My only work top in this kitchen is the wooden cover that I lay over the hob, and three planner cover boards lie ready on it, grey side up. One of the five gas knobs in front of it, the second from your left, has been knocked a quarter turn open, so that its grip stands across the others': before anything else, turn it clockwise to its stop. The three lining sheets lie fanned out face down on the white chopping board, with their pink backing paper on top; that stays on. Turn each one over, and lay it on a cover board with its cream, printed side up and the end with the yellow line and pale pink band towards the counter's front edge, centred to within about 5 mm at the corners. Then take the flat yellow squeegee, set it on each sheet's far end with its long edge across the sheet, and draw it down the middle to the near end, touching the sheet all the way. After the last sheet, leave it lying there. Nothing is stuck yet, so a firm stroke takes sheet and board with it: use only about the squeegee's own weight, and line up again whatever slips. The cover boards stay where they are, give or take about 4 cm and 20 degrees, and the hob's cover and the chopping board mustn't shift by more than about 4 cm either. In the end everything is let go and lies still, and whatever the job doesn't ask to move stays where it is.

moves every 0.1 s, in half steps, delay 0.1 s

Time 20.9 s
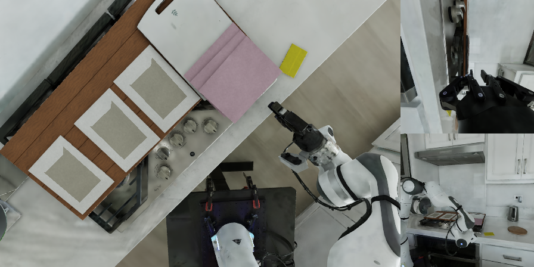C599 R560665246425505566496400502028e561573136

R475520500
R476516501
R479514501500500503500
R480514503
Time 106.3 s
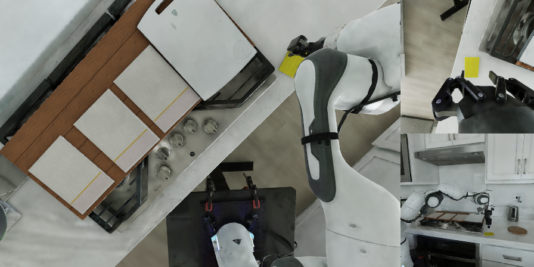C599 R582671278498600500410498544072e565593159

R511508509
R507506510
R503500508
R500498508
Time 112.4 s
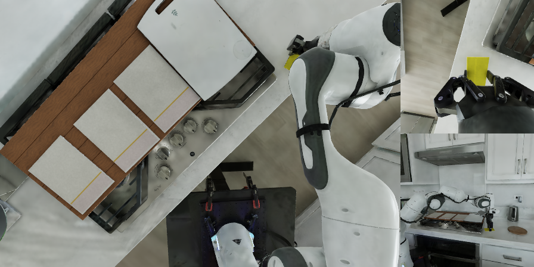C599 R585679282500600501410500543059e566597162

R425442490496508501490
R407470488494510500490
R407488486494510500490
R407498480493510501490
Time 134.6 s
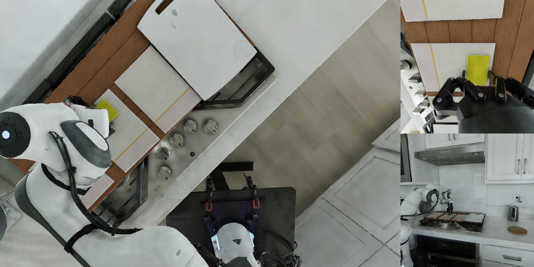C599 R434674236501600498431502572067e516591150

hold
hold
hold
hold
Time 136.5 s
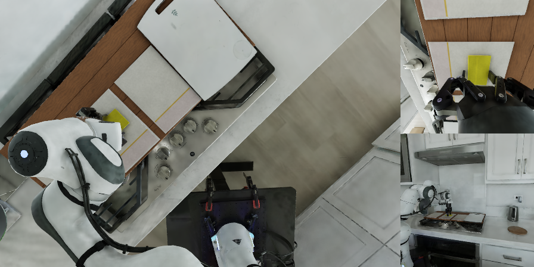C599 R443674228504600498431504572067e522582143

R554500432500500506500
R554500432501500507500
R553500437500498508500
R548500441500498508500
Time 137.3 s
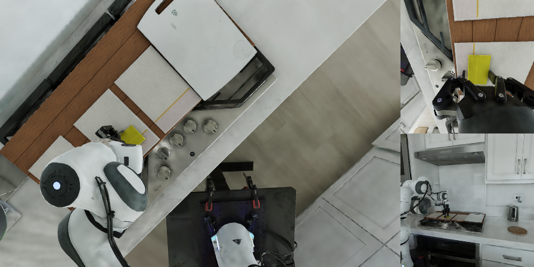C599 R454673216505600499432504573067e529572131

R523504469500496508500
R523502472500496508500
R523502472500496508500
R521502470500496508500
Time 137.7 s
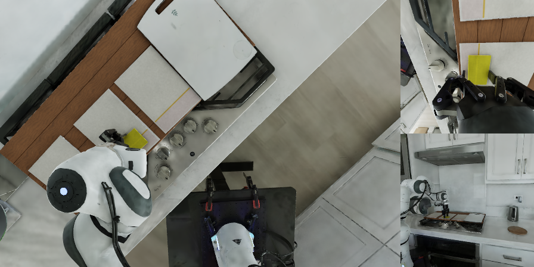C599 R456673214504600498432504573067e530571129

R517502475501496507500
R513502479501496507500
R510502482501496507500
R509502486500496506500
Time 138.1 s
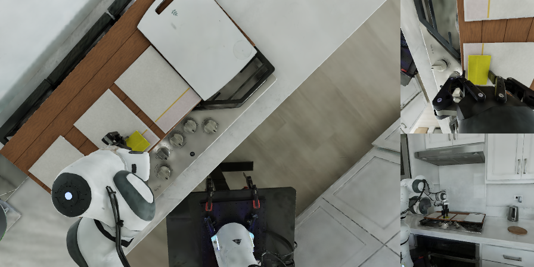C599 R457673212504600498432504573067e531570127

R507502487499496507500
R507502487499496507500
R509502489500498506500
R507502490
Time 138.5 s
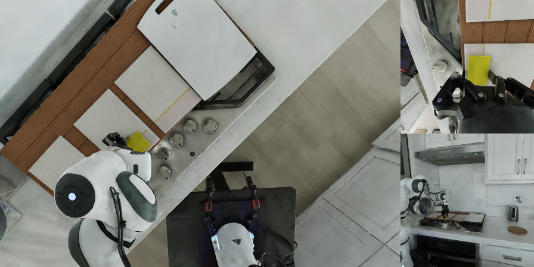C599 R458673211502600498431503573067e532569126

R504500493
R501500496
hold
hold
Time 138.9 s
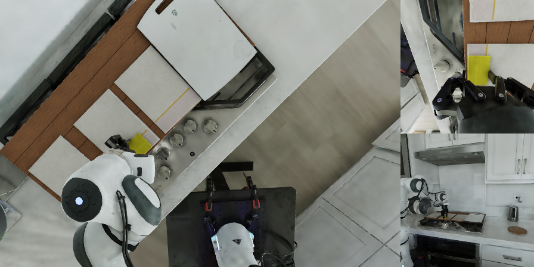C599 R459673210501600499431502572067e533568124

R497502503
R497502503
R497502503
R497502503
R497502503
R497502503
R497502503
R496502504501500501506
R494502506503500503506
R496504507
R497506506
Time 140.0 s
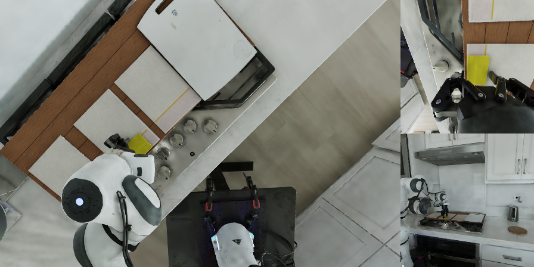C599 R458673210501600499431501572073e533568124

R499506504
R500504503
hold
hold
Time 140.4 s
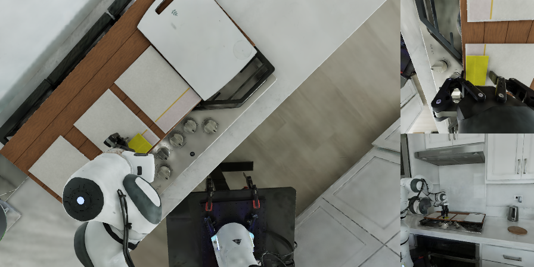C599 R458674211500600500431500572073e533569125

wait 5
R501500501500500500479
R501500501500500500479
R500500500500500500483
R500500500500500500492
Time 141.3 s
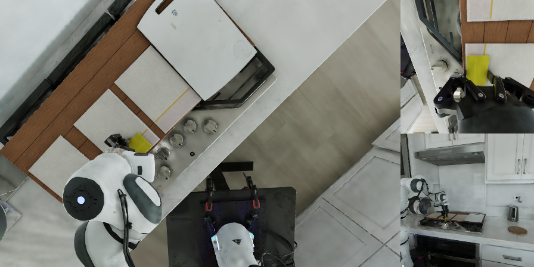C599 R458674211500600500431500572060e533569125

R501500499499500499494
R501500499499500499494
R501500499499500499494
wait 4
R499476499
R496450499
R466444494
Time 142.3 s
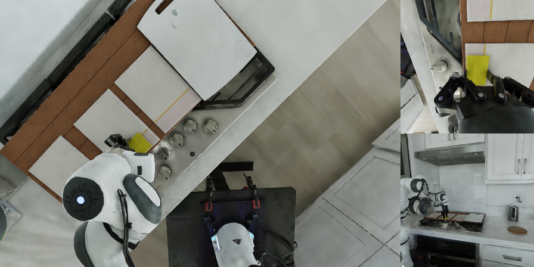C599 R458673211500600499431501572059e533569125

R438444488
R439460484
R427478483500500500490
R417492487
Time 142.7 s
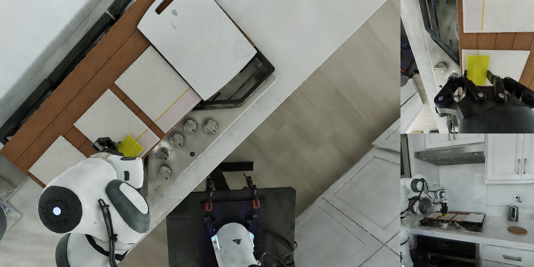C599 R452666210500600500429500571059e531569125

R408496490
R401498491
R400498493
R401496494501502499490
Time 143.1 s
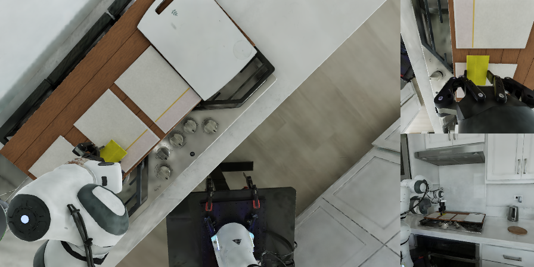C599 R439666207499600499429500570059e527572128

R400494495
R400494495
R400494495
R397494495
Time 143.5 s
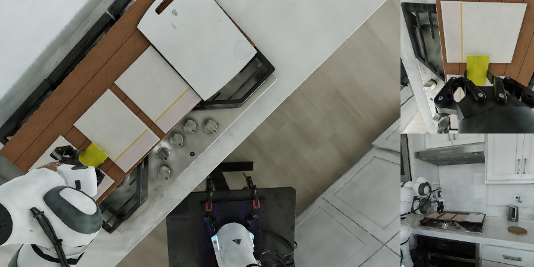C599 R425666204499600499428500569059e520576133

R394494495
R397494495503504497490
R400496495
R408498498
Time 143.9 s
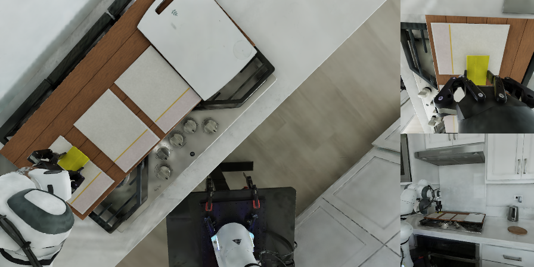C599 R411667202499600499427500569059e512583138

R419498501
R434498504
R453496507
R469504508
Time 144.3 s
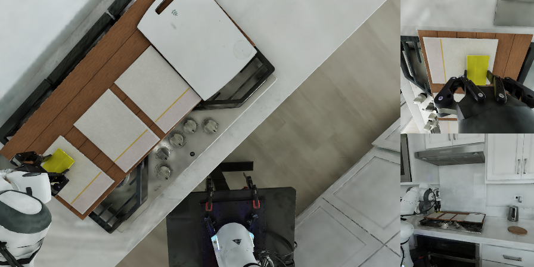C599 R402668200500600499427501568059e506589140

R480508508
R486510506
R487510504
R486510503
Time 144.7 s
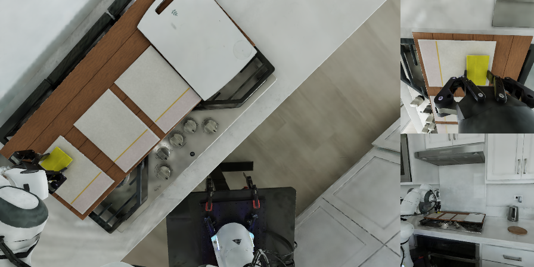C599 R399670201500600498427502568059e503592142

R484510504506504500490
R483510506506504500490
R483506506506504500490
R484500507506504503490
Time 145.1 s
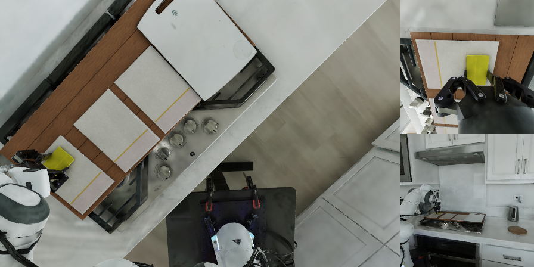C599 R399673200501600497427503568059e502593142

R484496507506504503490
R484496507506504503490
R484496507506504503490
R484496507506504503490
R487496507507504501490
R490496504
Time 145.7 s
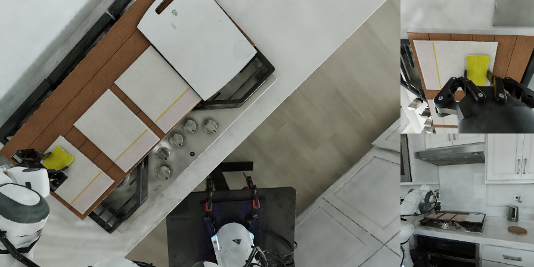C599 R398673201500600498427502569059e502594142

R494496503
hold
hold
hold
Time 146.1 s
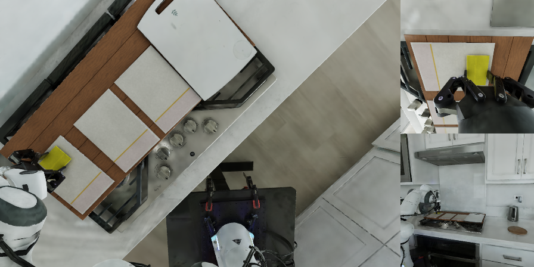C599 R397673201500600500428500570059e501594142

hold
hold
hold
hold
R501502499497500500514
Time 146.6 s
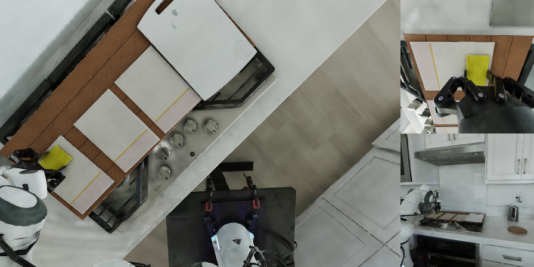C599 R397673202500600500428500570059e501594142

R501502499497500500509
R500504500497500500508
R500504500496500499500
hold
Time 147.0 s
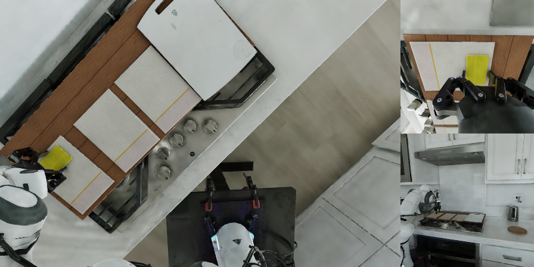C599 R397673202500600500428500570067e501594142

hold
R503500497
R504498496
R504498493
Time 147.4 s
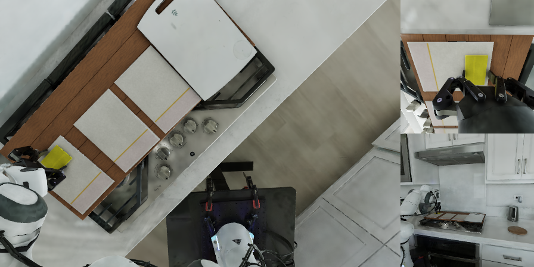C599 R396674202500600500429500570067e501595142

R503498494
R500498494
R499500496
R499500496
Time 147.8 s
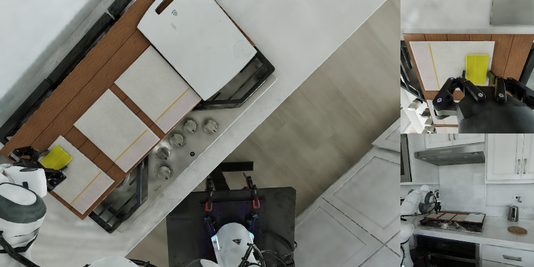C599 R397673202501600499429502570067e500595143

hold
hold
hold
hold
hold
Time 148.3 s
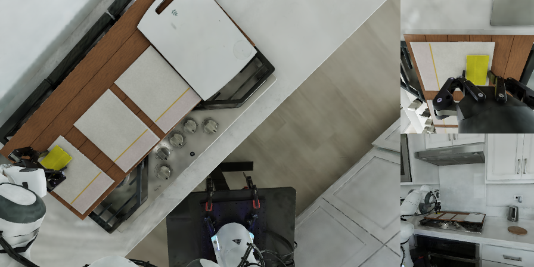C599 R397673202501600498429502570067e500596143

hold
hold
R501502501
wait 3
R504502499
R506502497
R509502492
R511502489
R517502483
R524502479
R537498469
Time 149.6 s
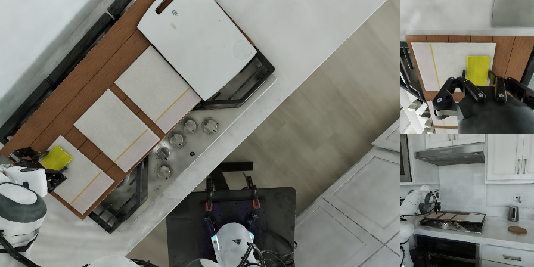C599 R397674201501600497428503570067e501595142

R547498459
R557498452
R562500449
R567500448
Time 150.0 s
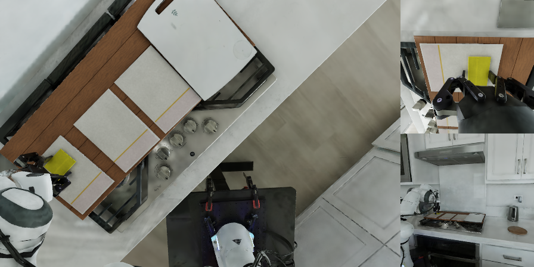C599 R400674196501600496428504569067e504591141

R568500446506502500500
R569500448506502500500
R569500448506502500500
R568500449506504500500
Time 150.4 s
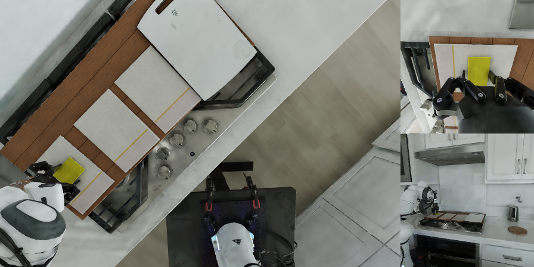C599 R406674191502600496427504569067e509584137

R568500449507504501500
R565500452507504501500
R562500458507504501500
R555500465506504503500
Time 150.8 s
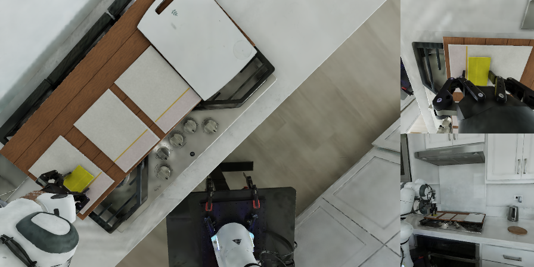C599 R413673183502600496427504568067e515578131

R544500476506504503500
R538500479506504503500
R534502483506502503500
R533502482506502503500
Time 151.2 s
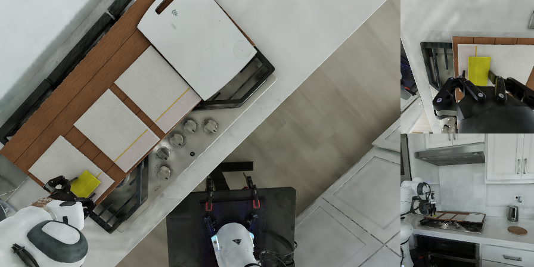C599 R417673180502600496428504569067e519574127

R533502482
R533502482
R531500483
R527500487
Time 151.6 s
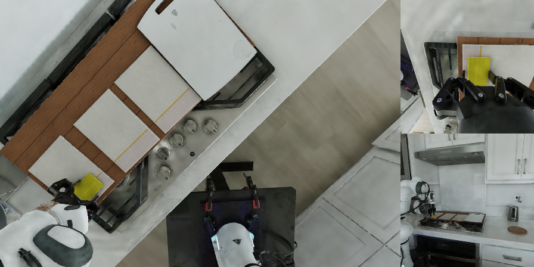C599 R420673177502600497428504569067e520573125

R523500492
R518502496
R517502497
R517502497
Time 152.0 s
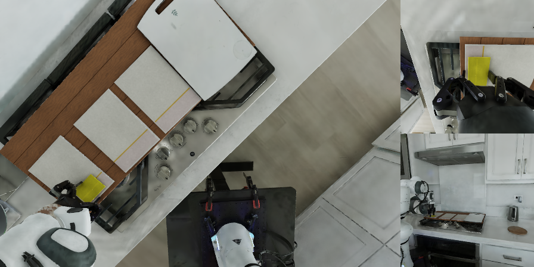C599 R421673177502600497428503569067e522571124

R513502496
R508502497
hold
hold
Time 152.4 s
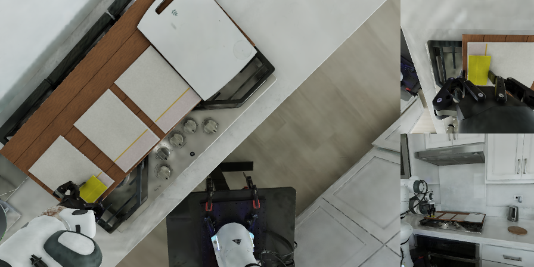C599 R423673176501600499428501570067e523570122

R496502501
R496502501
R496502501
R496502501
R496502501
R496502501
R496502501
R496502501
R496484501499500499515
R496468501499500499515
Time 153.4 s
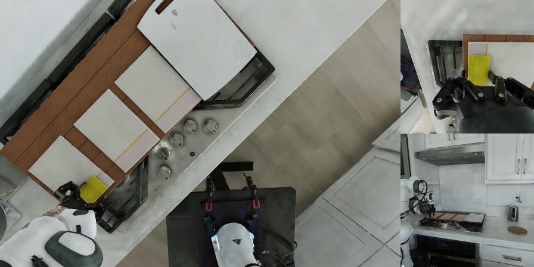C599 R423673176501600499428501570069e524570121

R510434493499500499517
R527404485499500499508
R555402473500500497505
R576410463
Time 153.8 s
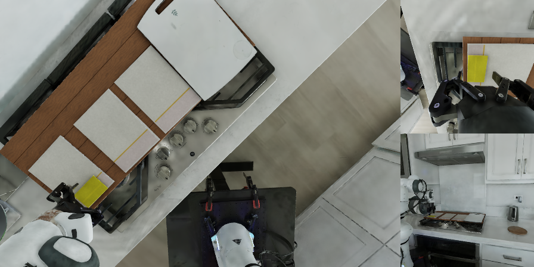C599 R423668176500600498428501570088e524569120

R591426455
R581452459
R588460458
R592462456
